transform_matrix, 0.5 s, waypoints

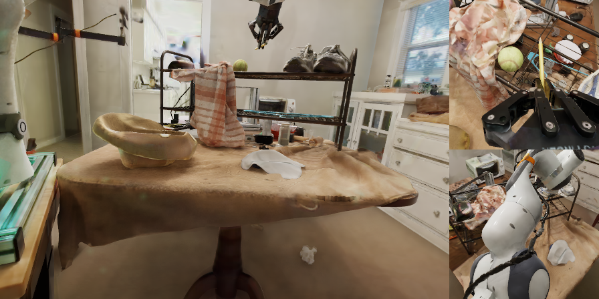R 787 185 421, 25 59 -77, 94 -34 5, 7. Camera 189 -663 238, 47 85 -23, 88 -47 6
matrix: 0.231 0.941 0.248 0.787 0.735 -0.335 0.589 0.185 0.637 0.046 -0.769 0.421; gripper: 0.007

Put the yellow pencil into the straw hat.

matrix: -0.295 0.954 -0.047 0.618 0.817 0.278 0.505 0.105 0.495 0.111 -0.862 0.381; gripper: 0.000
